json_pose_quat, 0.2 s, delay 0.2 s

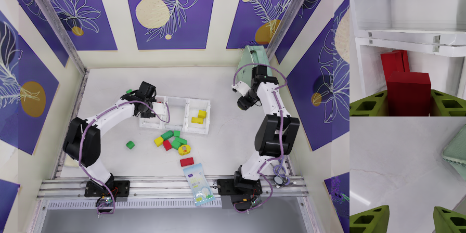R 382 -372 135, 29 -5 -96, 63 -75 23, 41. L 367 98 113, 44 -22 -87, -88 8 -46, 32. Camera -164 -11 946, 50 0 -86, -1 -100 -1
{"right": {"position": [0.382, -0.372, 0.135], "rotation": [0.074, 0.926, 0.348, 0.128], "gripper": 0.041}, "left": {"position": [0.367, 0.098, 0.113], "rotation": [0.094, -0.636, 0.729, -0.236], "gripper": 0.032}}

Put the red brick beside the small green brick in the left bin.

{"right": {"gripper": 0.040}, "left": {"position": [0.390, 0.094, 0.074], "rotation": [0.100, -0.633, 0.725, -0.254], "gripper": 0.018}}
